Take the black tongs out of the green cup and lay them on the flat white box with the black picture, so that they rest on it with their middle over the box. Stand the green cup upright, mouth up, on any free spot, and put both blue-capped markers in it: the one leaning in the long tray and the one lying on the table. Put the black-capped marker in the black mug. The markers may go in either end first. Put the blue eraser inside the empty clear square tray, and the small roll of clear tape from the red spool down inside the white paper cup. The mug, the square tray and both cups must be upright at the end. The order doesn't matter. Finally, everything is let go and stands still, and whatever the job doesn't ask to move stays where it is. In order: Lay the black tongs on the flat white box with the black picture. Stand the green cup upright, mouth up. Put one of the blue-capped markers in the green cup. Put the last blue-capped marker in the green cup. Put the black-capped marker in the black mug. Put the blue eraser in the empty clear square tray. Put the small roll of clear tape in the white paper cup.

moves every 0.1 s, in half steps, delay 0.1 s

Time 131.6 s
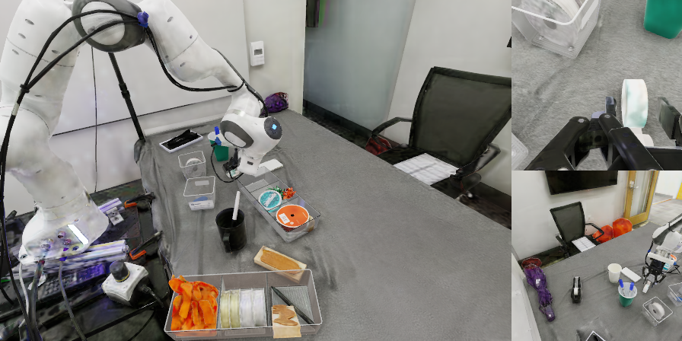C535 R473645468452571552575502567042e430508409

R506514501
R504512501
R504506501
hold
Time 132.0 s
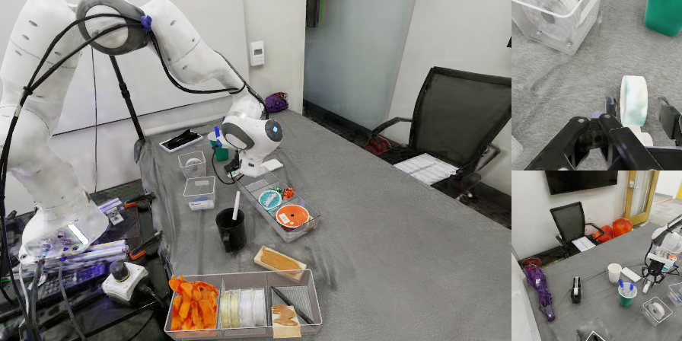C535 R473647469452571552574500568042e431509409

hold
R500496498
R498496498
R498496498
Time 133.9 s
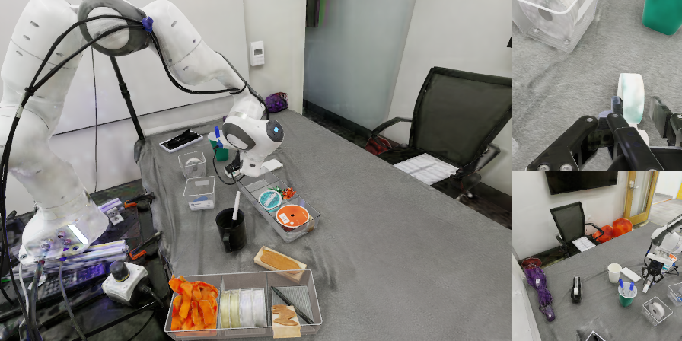C535 R474647469452571552574500568021e431509409

R496498499500500502479
R496498499500500502481
R496498499500500502481
R498498498500500500481
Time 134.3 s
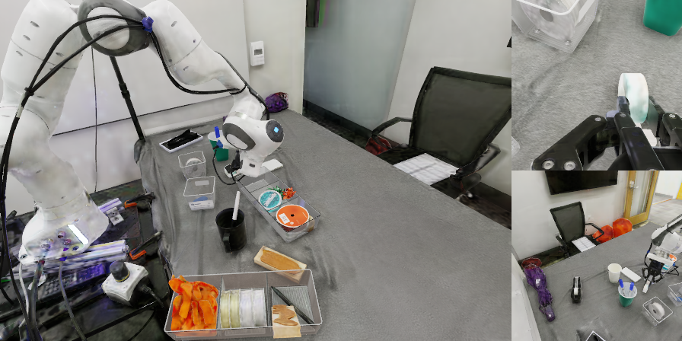C535 R474647469452570552573500568019e431509409

hold
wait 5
R500480500
R500458500
R503428506495498497490
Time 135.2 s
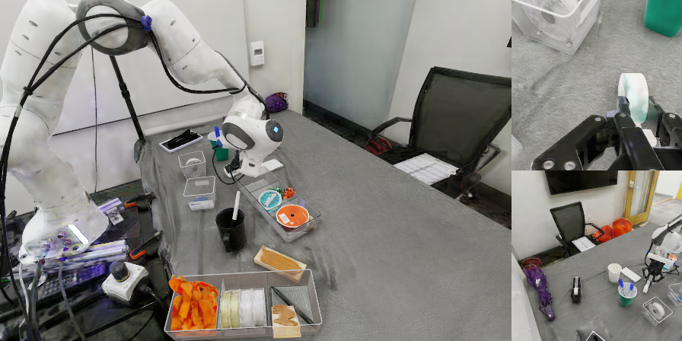C535 R474645468452570552573500568019e430507409

R505408507493498495490
R521388531481492482490
R532378556472486472490
R545376587462482461490
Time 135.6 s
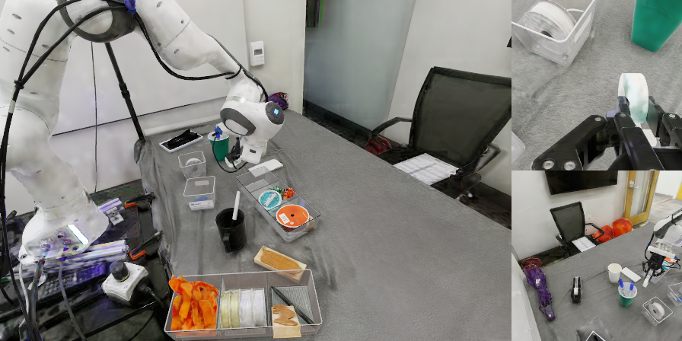C535 R477631471455575548572498570019e423500409

R562382606457480452490
R578396620454482446490
R591412626454482444490
R602440631456482446490
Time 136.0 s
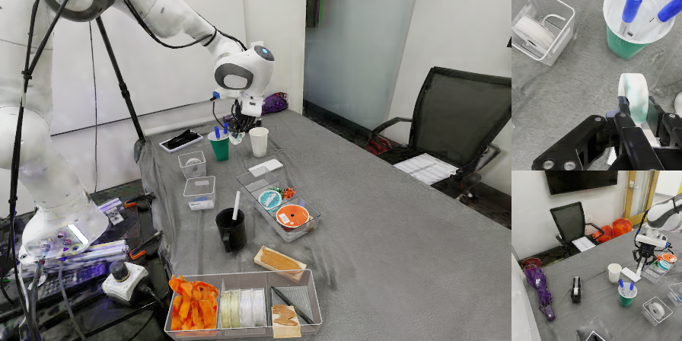C535 R483611487471592525563498578019e413495416

R613462637458482447490
R609504628465486456490
R602542617471488464490
R581564587477492477490
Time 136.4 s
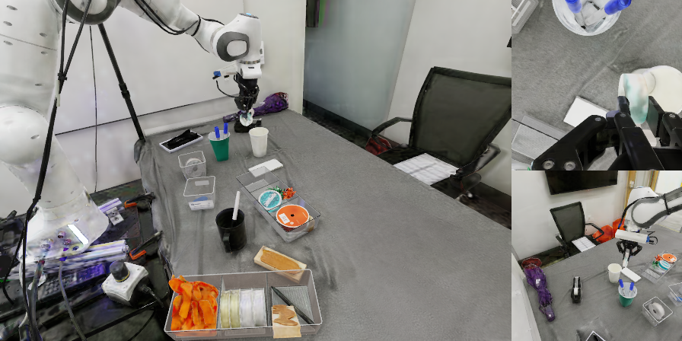C535 R494604504493599508555498583019e411499426

R568568563482494484490
R550550541488496490490
R538530529493498493490
R525514521495498495490
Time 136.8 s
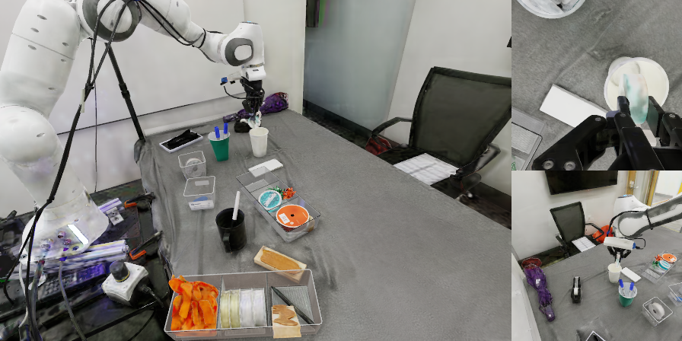C535 R500612510498600502554500584019e415507433

R519506518495500497490
R514506516495498497490
R512508516495498497490
R512510516
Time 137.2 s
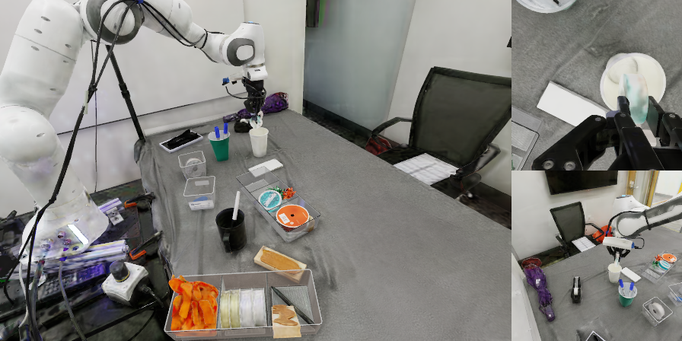C535 R502611510498600501553500585019e416509435

R510508515
R508502511
R505496505
R502494500
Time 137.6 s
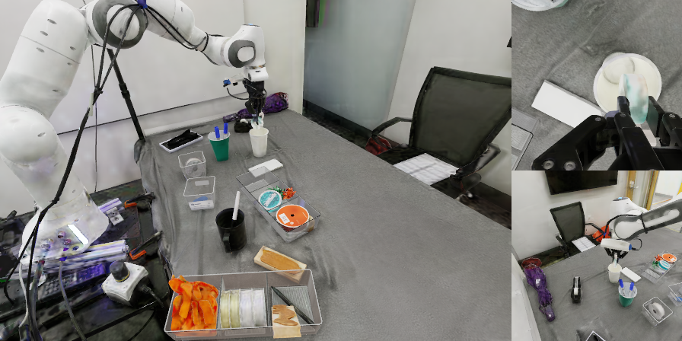C535 R503613513500600500553500585019e416511436

R500494498
R497496496
R497498496
R495498497
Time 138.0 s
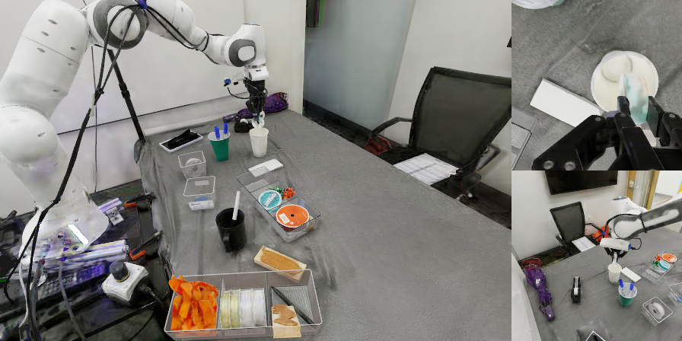C535 R503613513500600500553500585019e416512436

R495498497
R495498497
R495498497
R495498497
R495498497
R495498497
R495498497
R495498497
R495498497
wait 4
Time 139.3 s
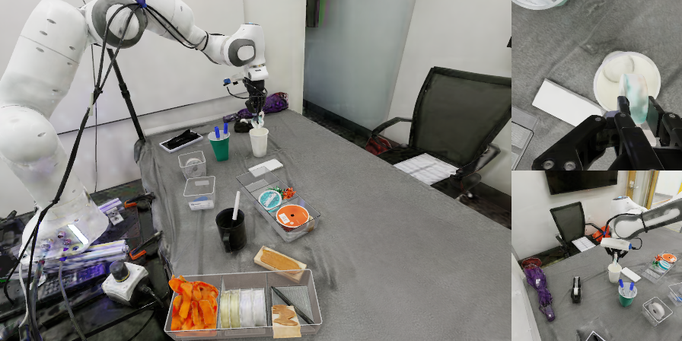C535 R503612512500600500553500585019e416511436

hold
R503502504
R503502504
R503524506
R505544505
R507566507
R512584512
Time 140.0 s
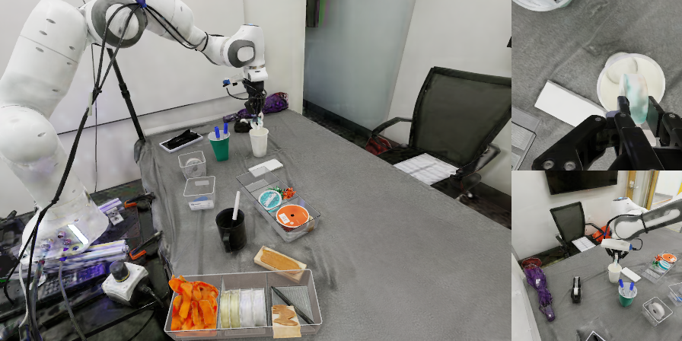C535 R501615511499600499553502585019e417512436

R514586514
R514582516
R514574516
R514566516
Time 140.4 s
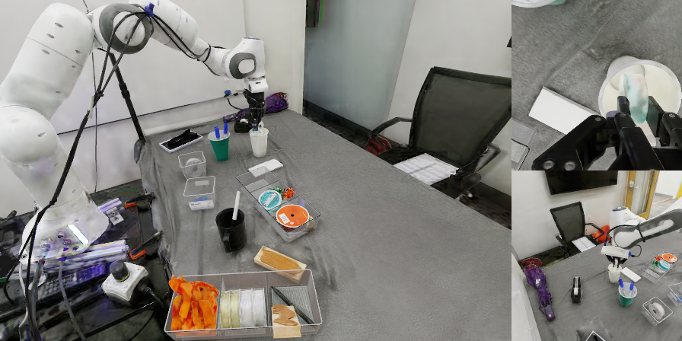C535 R501625511499600498553502585019e418515438

R514558514
R514554514
R514548514
R512546516
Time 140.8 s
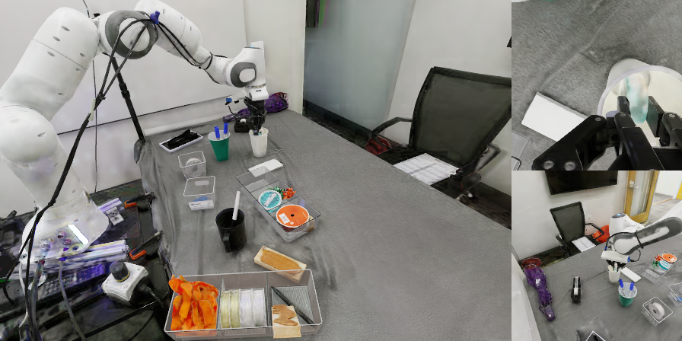C535 R502632511499600498553502585019e419519439

R512534516
R512526516
R512518516504500497514
R514514516506500497507
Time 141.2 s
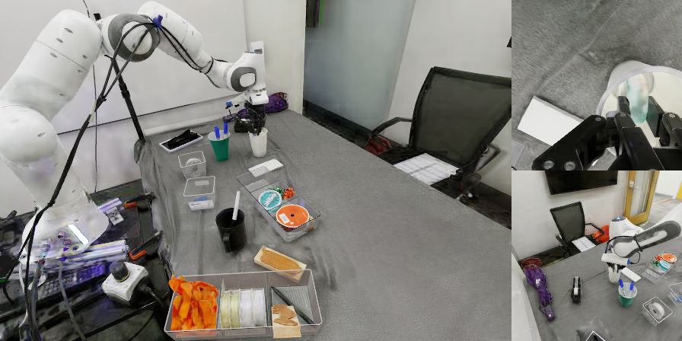C535 R501635511499600498553503585019e420520440

R514512516506500497507
R512512516
R510512515
R510510511
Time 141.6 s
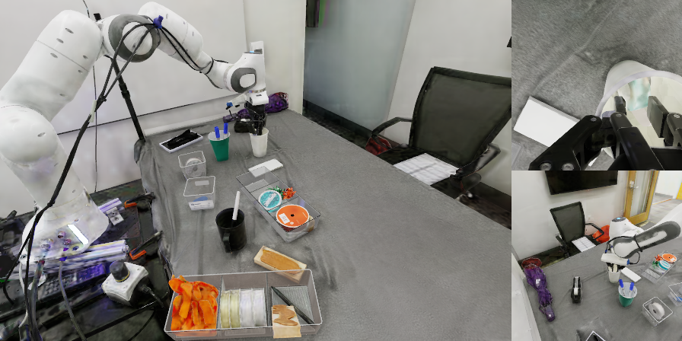C535 R502636512500600499553501585025e420521440

R507506509
R507502507
R505500503
hold
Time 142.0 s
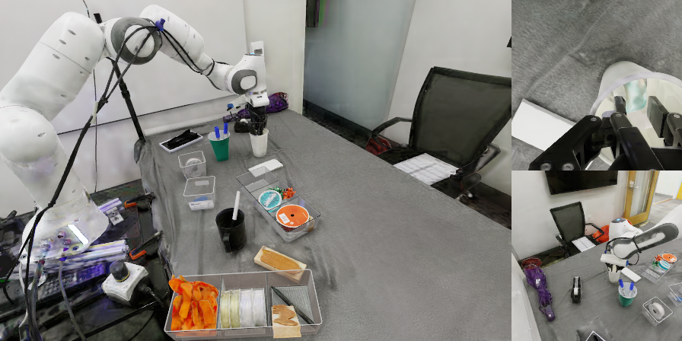C535 R503637513500600500553500585025e420522440

hold
hold
hold
hold
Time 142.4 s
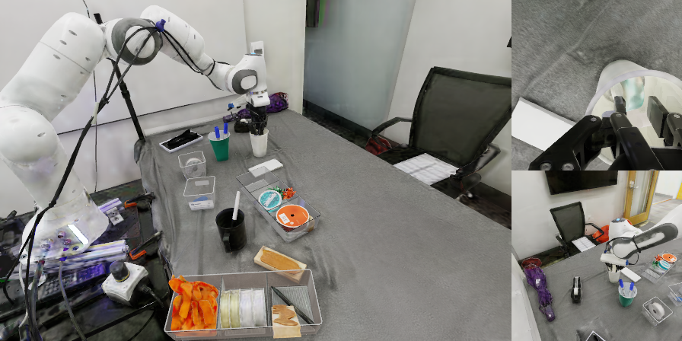C535 R503637513500600500553500585025e420522440

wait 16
R498484498
R498468498
R495450497
R495436497
R493420493
R488414490
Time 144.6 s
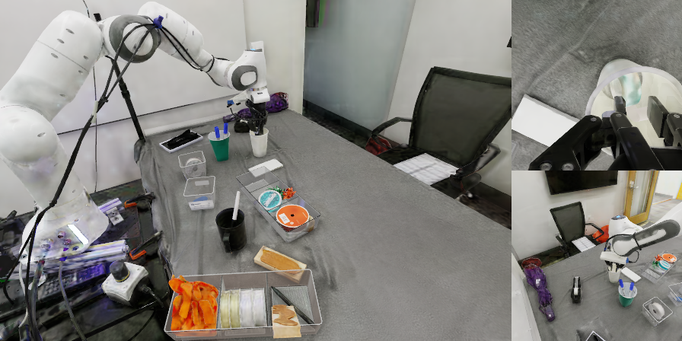C535 R503632513500600501553500585025e420520440

R483392482498500500540
R476372475498500500540
R473364469498500500540
R471364468498500498540
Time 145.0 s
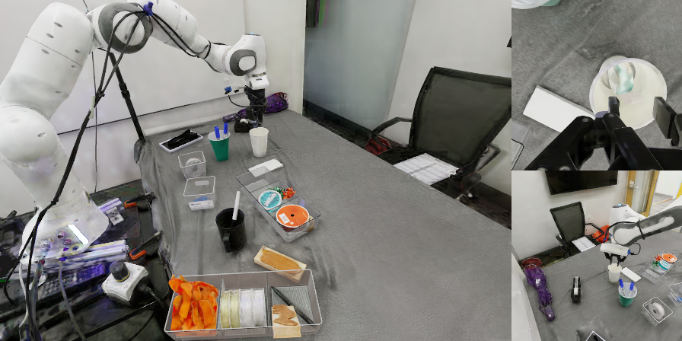C535 R502618513499600501553500585040e417513437

R473390469498500498539
R478416471496500499531
R484452474496500499523
R489478479495500497515
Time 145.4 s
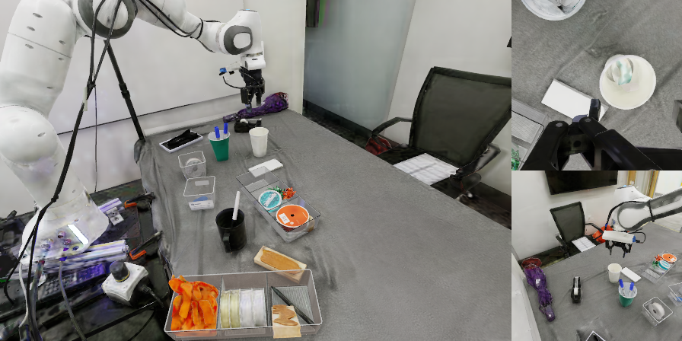C535 R499600511498600502553499585077e413505433

R493494483495500497506
R496500484
R498498486
R500494488
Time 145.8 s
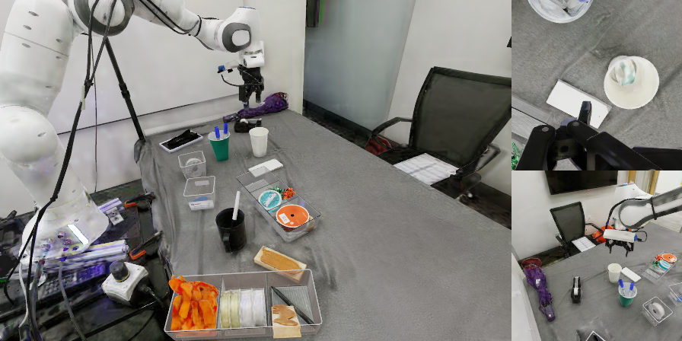C535 R498600510498600501553500585084e412503432

R501494490
R501494494
R501496496
hold
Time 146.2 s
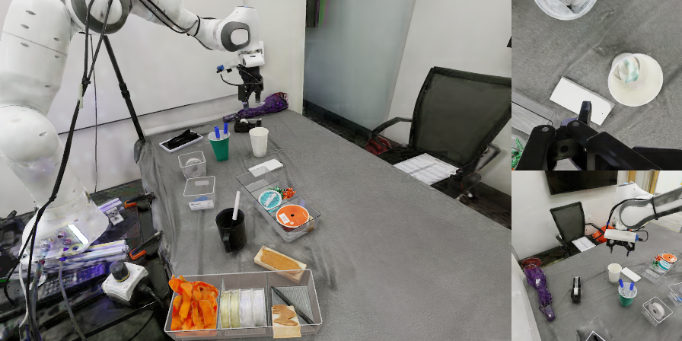C535 R498599508499600500553501585084e411503432

R504502501
R505502503
R505502505
R505502503
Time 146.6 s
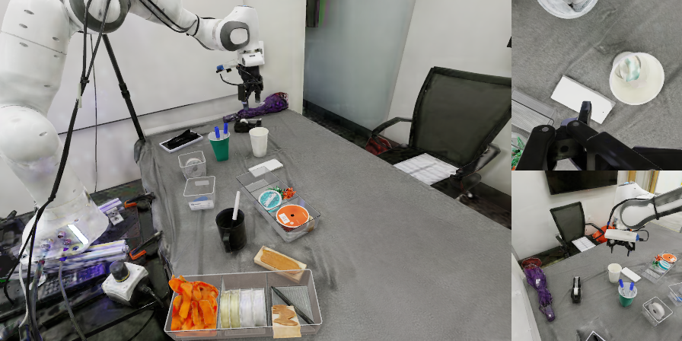C535 R498599508499600499552501585084e411502432

R503502504
R503502504
hold
hold
hold
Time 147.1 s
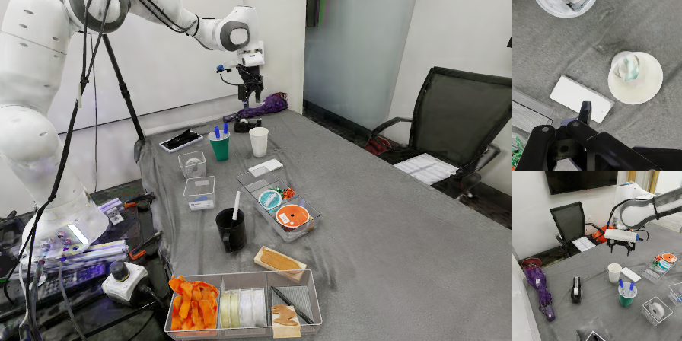C535 R498599508500600500553500585084e411502432

hold
hold
hold
hold
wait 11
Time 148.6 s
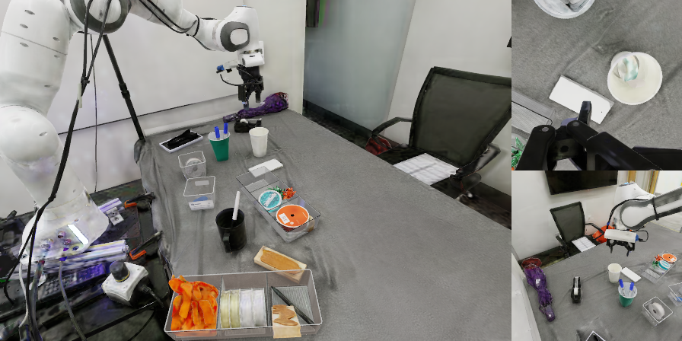C535 R499599509500600500553500585084e411502432

hold
hold
hold
hold
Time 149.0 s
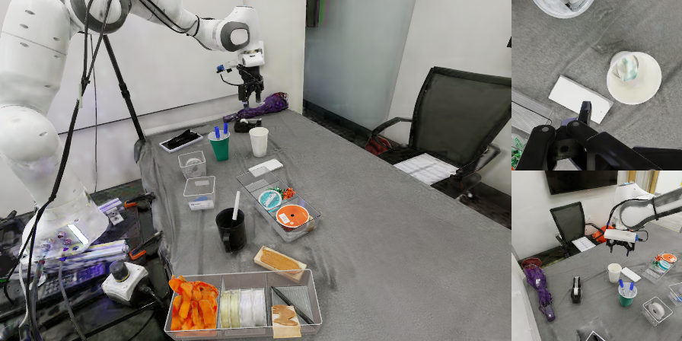C535 R499599509500600500553500585084e411502432

done
